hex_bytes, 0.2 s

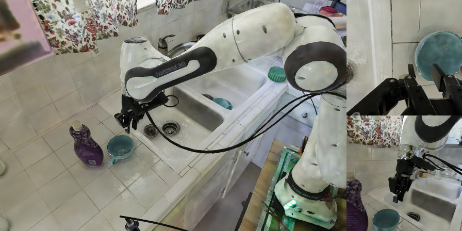R -166 658 549, -16 97 -16, -67 -22 -71, 30. Camera 761, 0 73 68, 100 0 0

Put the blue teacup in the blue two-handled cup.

8037FE808800800800A80
